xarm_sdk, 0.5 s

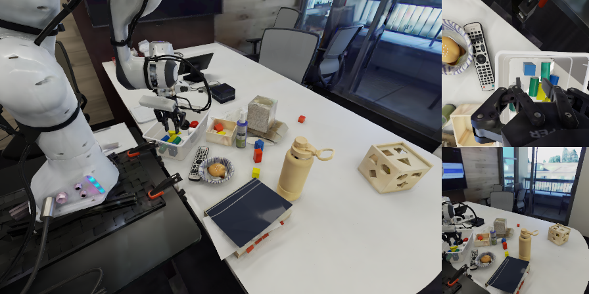R 322 177 142, -8 -6 -100, -59 81 0, 46. Camera 81 -543 684, 43 62 -66, 82 -57 0
arm.set_servo_cartesian([322.3, 177.4, 142.5, -180.0, -5.3, -144.0])
arm.set_gripper_position(447)

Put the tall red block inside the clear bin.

arm.set_servo_cartesian([375.5, 128.1, 174.4, -180.5, -4.3, -137.0])
arm.set_gripper_position(446)
